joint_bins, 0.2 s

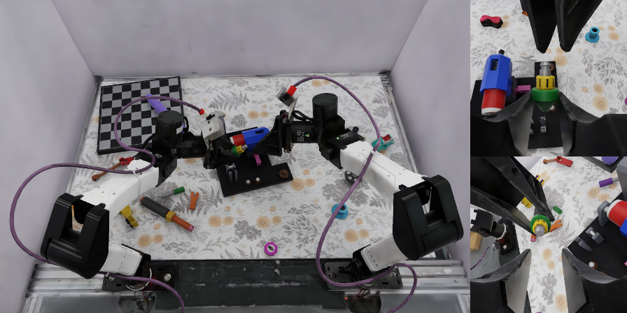R joints 22 86 56 7 -55 18, 297 -27 226, 18 95 -24, 76 -29 -59, 36. L joints -23 80 47 12 54 17, 289 41 205, 19 -96 -21, -98 -20 0, 29. Camera -181 24 963, 51 2 -86, 0 -100 -2

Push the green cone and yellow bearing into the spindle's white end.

126 126 128 124 127 126 100 128 128 128 128 128 128 42
